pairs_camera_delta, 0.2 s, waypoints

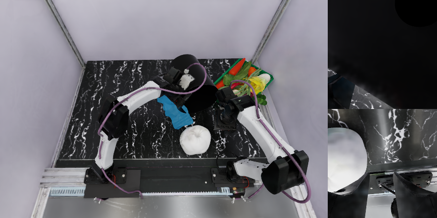R 267 103 861, 4 34 94, 99 9 -8, 39. L 73 -55 997, 47 9 88, 61 68 -40, 85. Camera 936, -2 -52 -86

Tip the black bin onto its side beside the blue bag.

R: position x=+21 y=-27 z=-23 rotation rx=+1.1 ry=+3.8 rz=+6.2 grip=+1 | L: position x=-1 y=+12 z=-10 rotation rx=-0.2 ry=-0.1 rz=+0.2 grip=+1
